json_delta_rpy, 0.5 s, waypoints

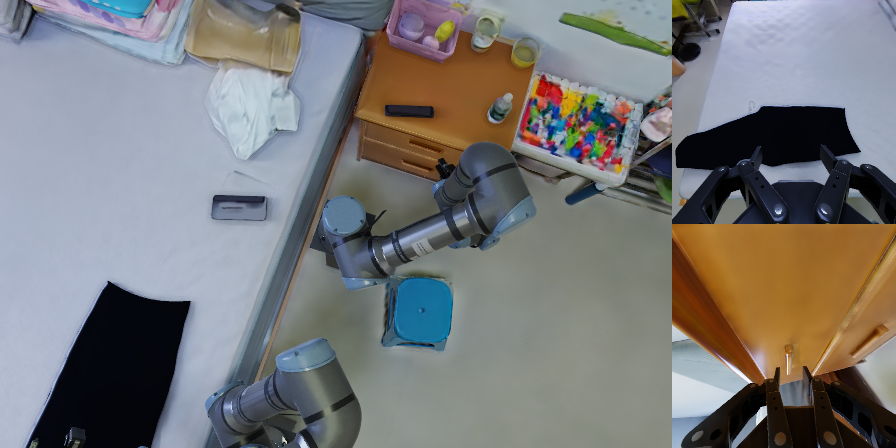R -228 -691 -117, 70 -69 -16, 1 23 -97, 37. L 382 410 416, 48 0 -88, -1 -100 0, 88. Camera -100 10 1718, 7 -21 -98, -94 -33 0

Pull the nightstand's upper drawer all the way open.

{"right": {"position": {"x": 33.4, "y": -33.7, "z": -8.2}, "rotation": {"roll": -0.1, "pitch": 0.0, "yaw": 0.1}, "grip": 0.42}}
